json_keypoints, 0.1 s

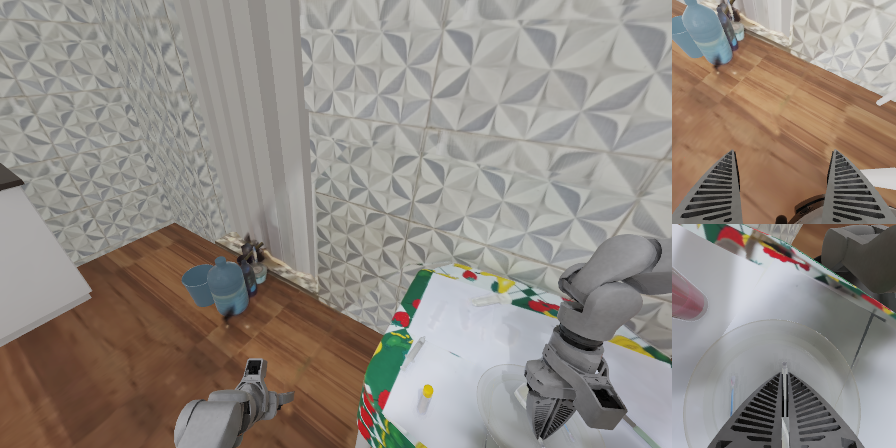R 290 -392 33, -20 2 -98, 9 100 0, 4. L 442 218 -152, 51 -2 -86, -1 -100 2, 119. Base. Camera 47 23 692, 84 1 -54, 0 -100 0
{"right": {"points": [314.0, -394.5, 150.9, 288.8, -404.0, 33.4, 291.0, -380.1, 33.4]}, "left": {"points": [381.1, 220.5, -48.4, 441.2, 148.4, -150.4, 442.5, 287.3, -153.3]}, "base": [0.0, 0.0, 0.000]}

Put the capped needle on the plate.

{"right": {"points": [314.8, -394.2, 149.0, 290.0, -401.6, 31.4, 291.9, -381.7, 31.5]}, "left": {"points": [381.0, 220.5, -48.4, 441.1, 148.4, -150.4, 442.4, 287.3, -153.3]}, "base": [-0.2, 0.1, 0.000]}
